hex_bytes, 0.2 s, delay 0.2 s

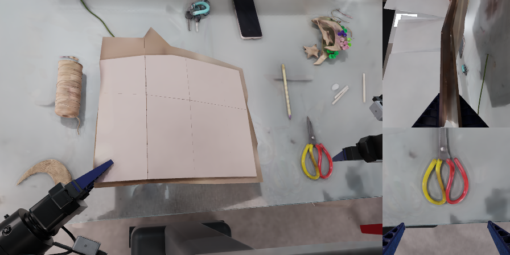R 529 557 84, 0 100 0, 100 0 5, 103. L -56 543 51, 75 7 66, -3 100 -7, 20. Camera 700, 19 95 24, 98 -20 0

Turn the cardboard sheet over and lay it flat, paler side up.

8008008008008008000008259958367387EE8C4FFF
